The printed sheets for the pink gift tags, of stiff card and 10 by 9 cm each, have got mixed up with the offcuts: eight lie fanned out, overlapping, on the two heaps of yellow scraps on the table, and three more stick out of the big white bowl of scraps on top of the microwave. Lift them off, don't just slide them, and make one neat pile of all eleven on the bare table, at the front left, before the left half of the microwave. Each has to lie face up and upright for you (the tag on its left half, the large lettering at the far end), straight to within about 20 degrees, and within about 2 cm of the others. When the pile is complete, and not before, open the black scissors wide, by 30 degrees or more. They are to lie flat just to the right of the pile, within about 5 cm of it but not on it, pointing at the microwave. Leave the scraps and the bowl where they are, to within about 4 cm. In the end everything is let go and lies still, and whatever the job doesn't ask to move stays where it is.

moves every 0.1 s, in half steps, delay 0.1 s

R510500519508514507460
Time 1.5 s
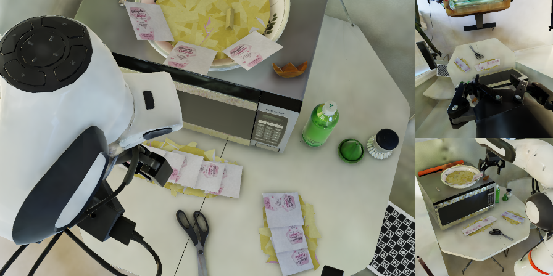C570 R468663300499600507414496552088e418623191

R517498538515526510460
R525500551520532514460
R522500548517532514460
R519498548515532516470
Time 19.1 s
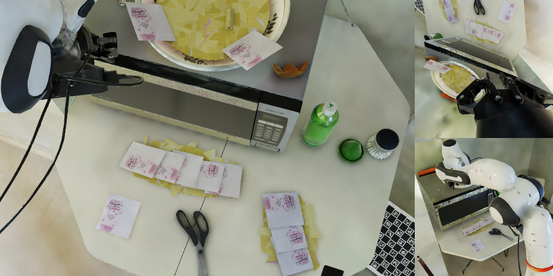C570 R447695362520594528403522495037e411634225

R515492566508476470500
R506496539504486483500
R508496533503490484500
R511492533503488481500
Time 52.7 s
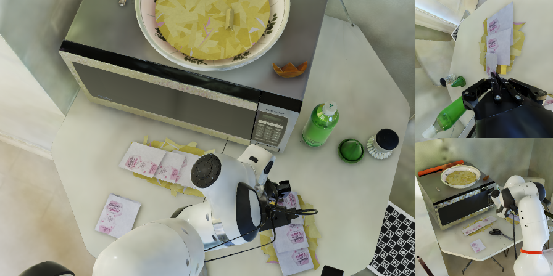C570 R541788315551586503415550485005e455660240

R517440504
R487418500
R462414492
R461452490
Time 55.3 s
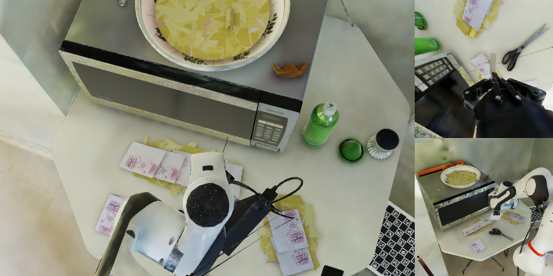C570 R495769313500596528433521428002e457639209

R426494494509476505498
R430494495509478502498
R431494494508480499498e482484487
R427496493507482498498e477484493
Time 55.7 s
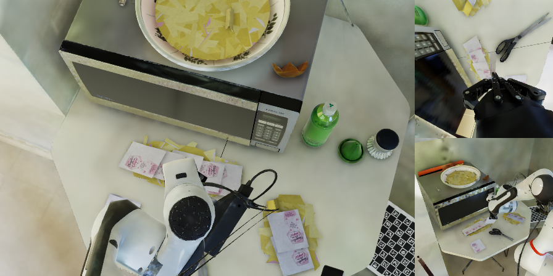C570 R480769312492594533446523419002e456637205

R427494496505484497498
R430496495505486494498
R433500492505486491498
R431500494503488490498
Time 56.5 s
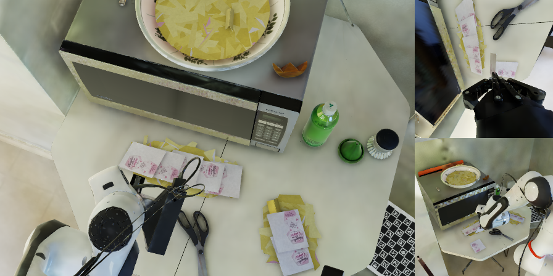C570 R450769310495593535467532411002e442631208

R449508495499496489498
R464506498499498489498
R473508498499498492498
R470508498499496492498
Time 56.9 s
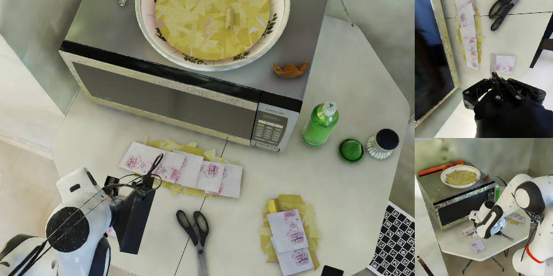C570 R440770309501594534473533410002e432629212

R476510498501498493498
R486510498501500493498
R489514498500498494498
R484516500500498494498
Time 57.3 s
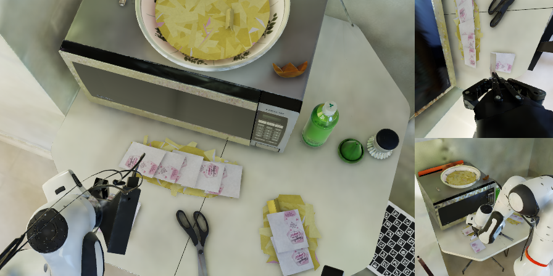C570 R435773309505594533476534409002e426630215

R485516503500498494498
R485516503
R492528503
R500542503
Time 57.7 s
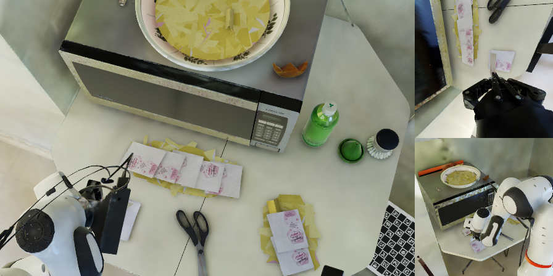C570 R432776308507594533478534408002e423631219

R500542503
R500526506
R500508494501500498514
R497508482501500498511
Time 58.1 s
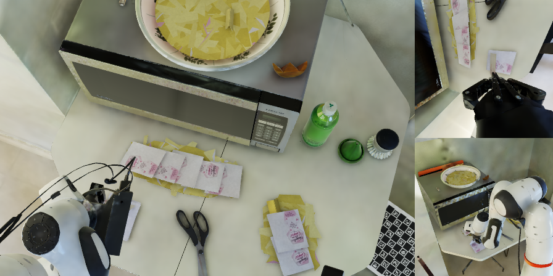C570 R432783308507594533479534408003e420635226

R489526467500500500519
R490540460500500500510
R495556469501500498517
R494562482503500500509
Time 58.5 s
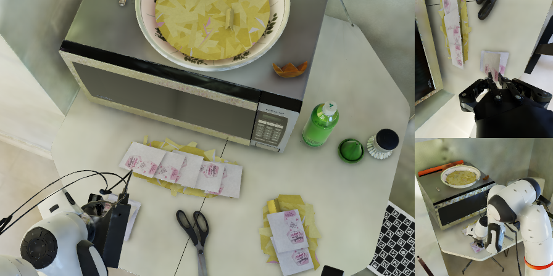C570 R430789302508594532479533408023e414637230

R500560497502500501513
R505550504502500501505
R500520494e483522520
R493500481e479500497
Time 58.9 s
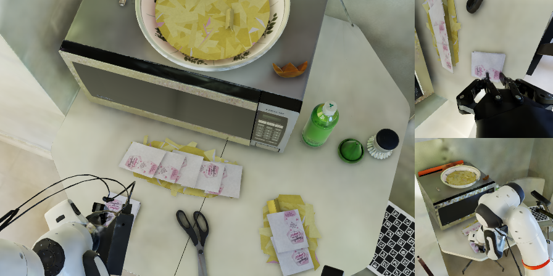C570 R430800300508594533479534408037e409645240

R488456474
R495426478
R500440487
R501482490
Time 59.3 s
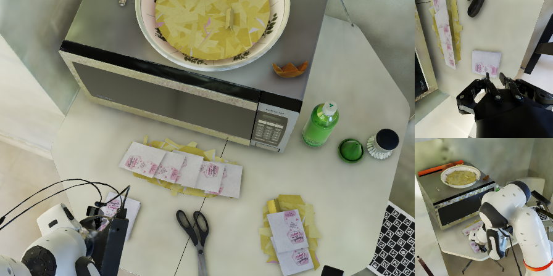C570 R429791296508594534479535409037e408640234

R500512500
R497506503
R497496503
hold
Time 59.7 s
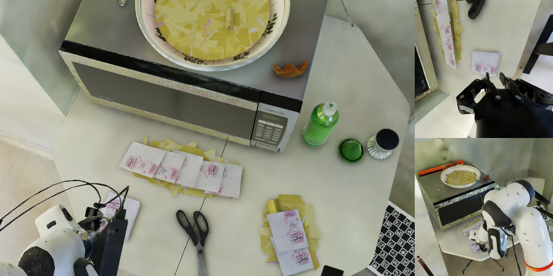C570 R429791296508594533479534408037e409638231

hold
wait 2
R505470515504502498500
R512440529508504497500
R517438541508504497500
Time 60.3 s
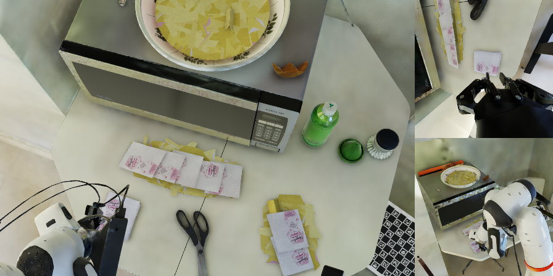C570 R429787298508593535478536409037e409637229

R517460541507504498500
R525480551507504498500
R523484556507502498500
R521488555507502498500
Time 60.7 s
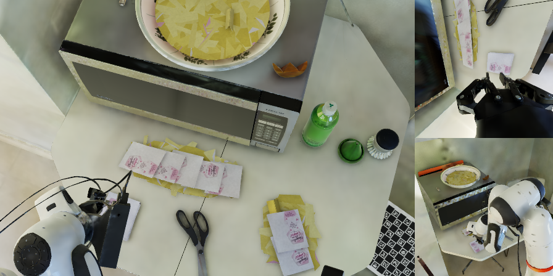C570 R433778307511591540476542412037e411633224

R523492556507502498500
R511498533
R511502530503500500500
R514500530504502498500
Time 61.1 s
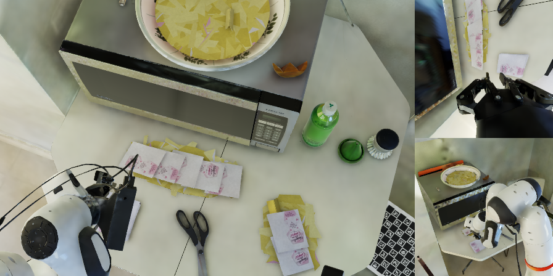C570 R437776316512589544476545414037e412635228

R516500540
R508504525
R504506517503500500500
R508506515
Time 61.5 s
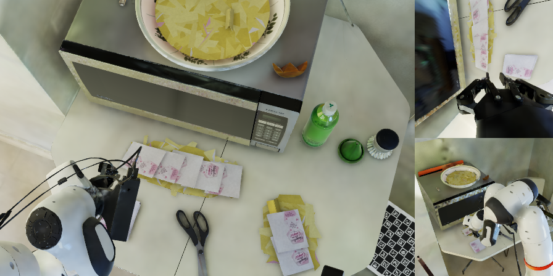C570 R439776321514588545475547415037e413637231

R506510518
R507510516
R507506516503500500500
R507506514
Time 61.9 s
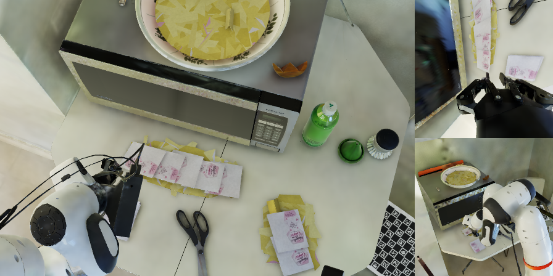C570 R440778324514588546476548416037e413639233

R504508514503500500500
R505506510
R503502505
hold
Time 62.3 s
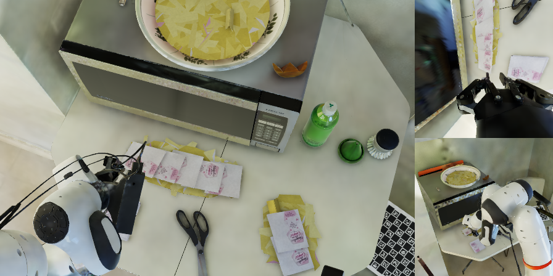C570 R441779326514587547476549416037e412641236

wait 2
R498518514500504494500
R498538527498508490500
R494552537498508487500
R497550537498508487500
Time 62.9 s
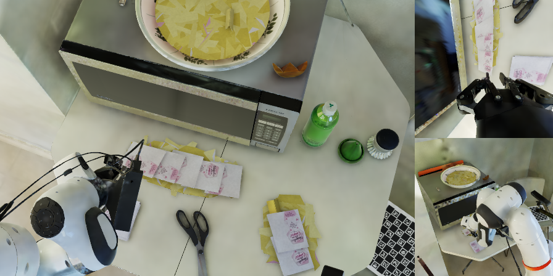C570 R440784329519587546475549417037e407645240

R517548533498506493500
R518554534
R520554533
R518546528
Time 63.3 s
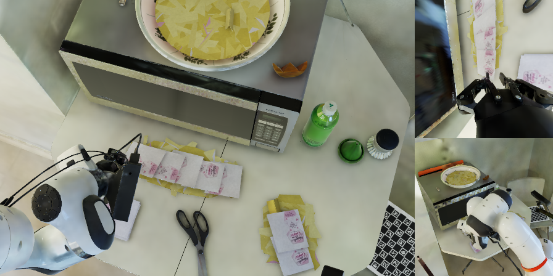C570 R442794336524587544474549417037e401655248

R507528522
R504516520
R505506510500500500464
R500504500500500500464
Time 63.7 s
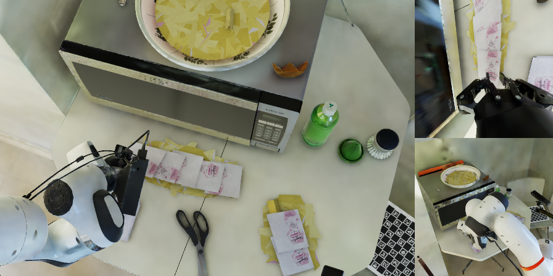C570 R444800340524586544474550417036e403661253

R497496497500500500466
R498490499500500500476
R502474504498500499483
R505462510498500499485
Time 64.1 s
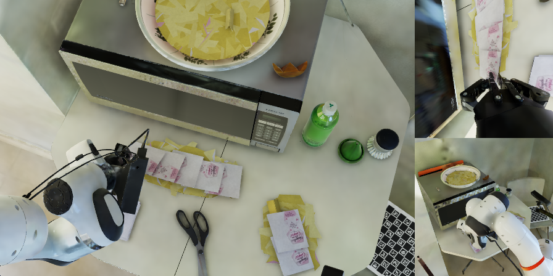C570 R444797341524586545474550418015e404660252

R507454522498500499487
R511458528497500500491
R509454523497500500495
R507440516
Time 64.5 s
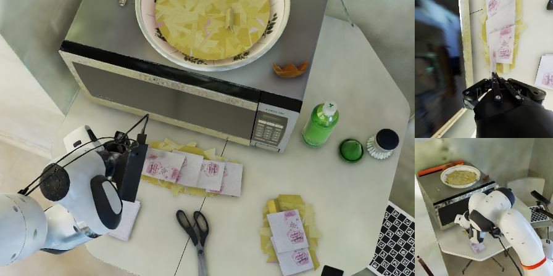C570 R445788346524586545474551418002e407653248

R495420490
R486416461
R487452463
R496486483
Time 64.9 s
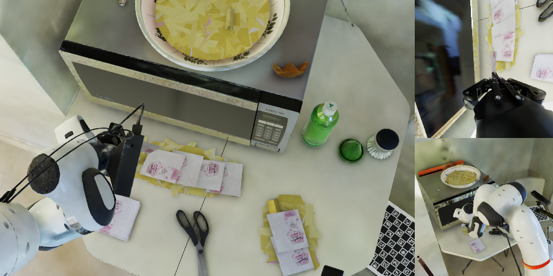C570 R444773344524586545474550418002e410644239

R505510504
R503508503
hold
hold
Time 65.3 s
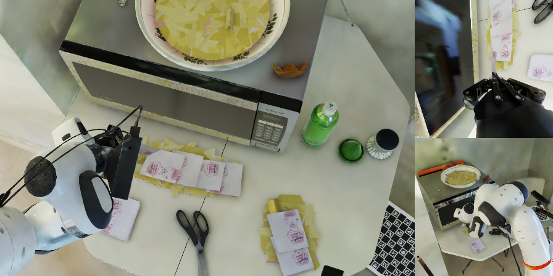C570 R444773343524586545474550417002e411642237

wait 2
R492492475494510510498
R485484450489522522498
R482478438486528525498
R484482442487530521498
R479500453490532515498
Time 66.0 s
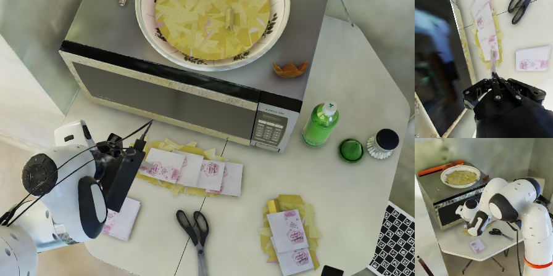C570 R442769333519592535455540420002e417636229

R480498459490534512498
R489494461491536508498
R490496462492538503498
R490500468493538499498
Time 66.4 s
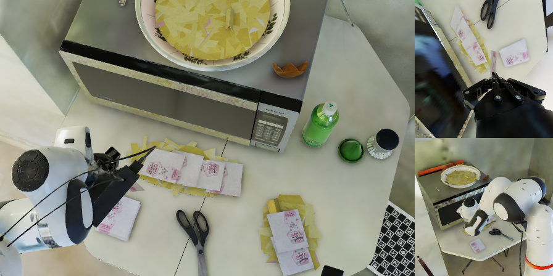C570 R439769325519595524432530433002e415633224

R492504469493538496498
R497502473495538496498
R497502476495538493498
R495508478497538492498
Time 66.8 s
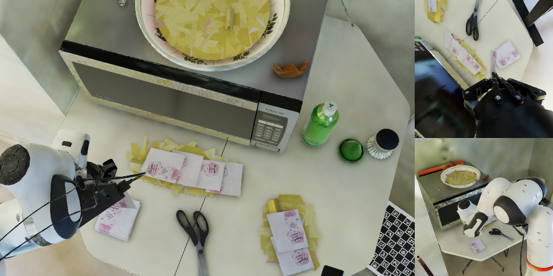C570 R437769318525596514416529453002e412632222

R496510480497538492498
R497514485498536490498
R499516486499536489498
R498518490500536484498
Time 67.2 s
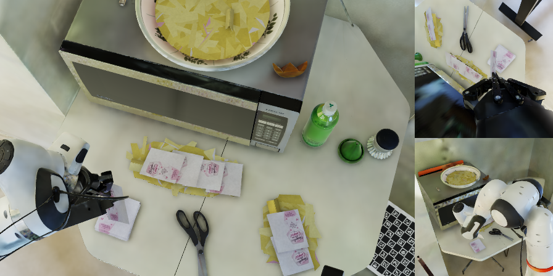C570 R436772314533594504408533477002e408633223

R499520492500536484498
R501520498503536484498
R503518500503536484498
R501520498503536484498e477524530
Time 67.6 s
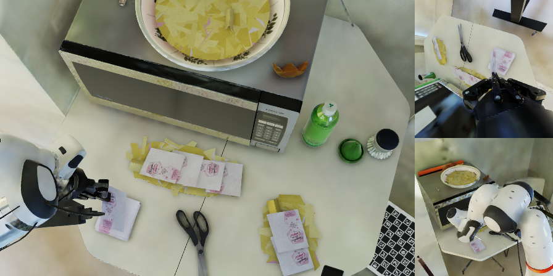C570 R436776312542590495410543502002e403636228

R500522500504534483498e477528533
R500534503502520489498
R502544504500504497498
R500540503
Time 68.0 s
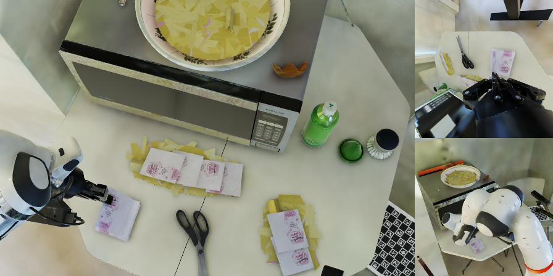C570 R436781311549586488416551519002e398641233

R502526504
R492514503500500500514
R482514506500500500511
R478524507500502500520
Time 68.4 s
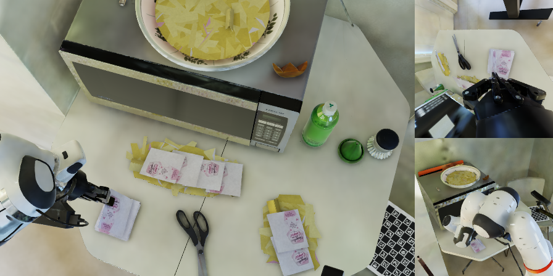C570 R435786311549587489415550519008e397644236

R478532507500502500510
R486542507498500499517
R493544505500500500508
R500544503500500500513
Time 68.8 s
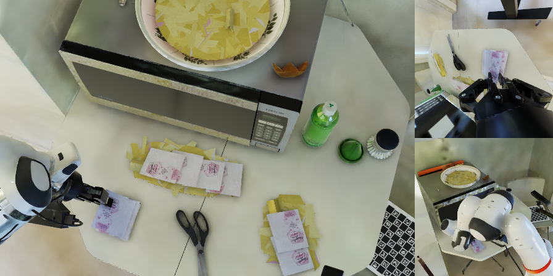C570 R432792312549586488416550519028e394648240

R503542503500500500505
R490522505500500500505
R475502510
R469458508
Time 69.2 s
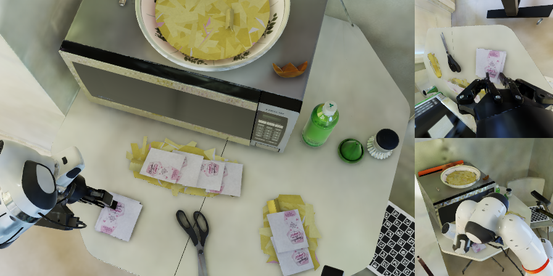C570 R431798313549586489416550519037e393652242

R476428503
R490446499
R500482497
R505514497
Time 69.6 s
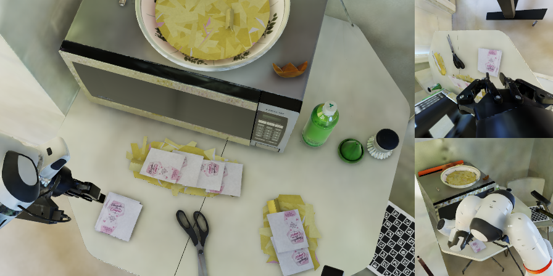C570 R427788314549587488416550520037e394646237

R500508503
R500498503
hold
hold
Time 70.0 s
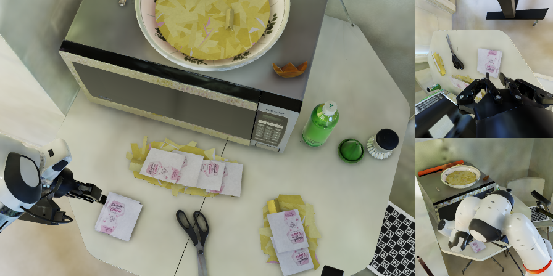C570 R427789314549587489416550519037e394646238

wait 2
R507480504502488510500
R515458507506474521500
R533448505502466523500
R546456502496464517500
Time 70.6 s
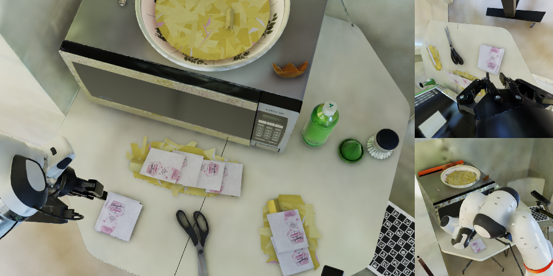C570 R429784315542590496410543509037e398643235

R538480511492464512500
R531486513492464509500
R529488506492462506500
R528488508495462506500
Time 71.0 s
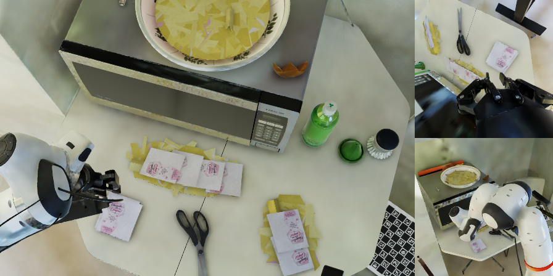C570 R438779317536593501408536482037e407638231

R526492507496462505500
R528494508497460503500
R523494507500460503500
R522496505502462504500
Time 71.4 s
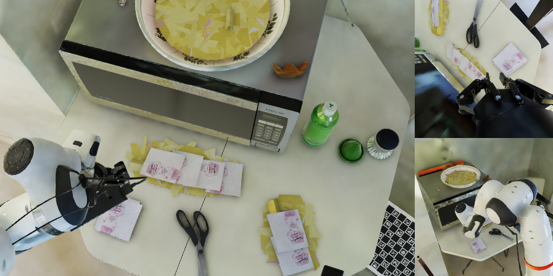C570 R444777319533594508417533455037e412636229

R523498504503462503500
R522498505504460501500
R519500506507460501500
R519500506510462501500
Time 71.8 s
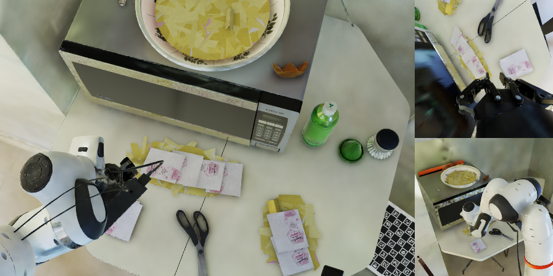C570 R448777320528594519433533434037e416636228

R519500506511462499500
R517502504511464499500
R510502503507480501500
R510504503507482498500
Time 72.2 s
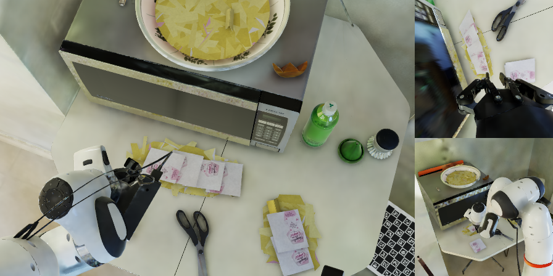C570 R452777321522592532451539422037e420636229

R506502508508476497500
R510504506510476498500
R514508502513476498500
R509508505514472496500
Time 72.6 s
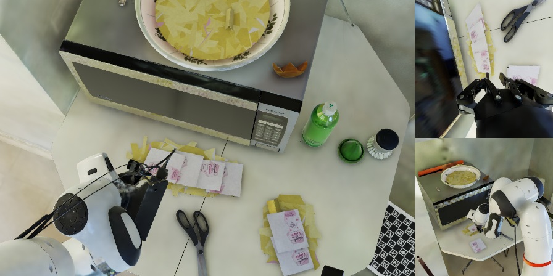C570 R454777322518590540465544417037e422638231

R503510503511478496500
R506508502505490497500
R502496504
R497496503
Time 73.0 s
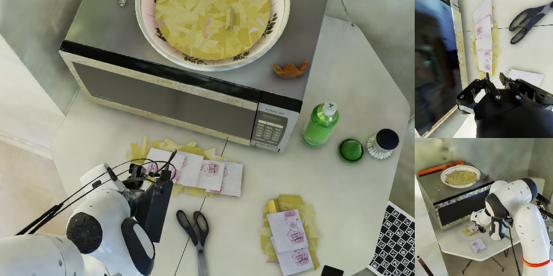C570 R455779322514587548476550417037e421641236

hold
R506498500
hold
hold
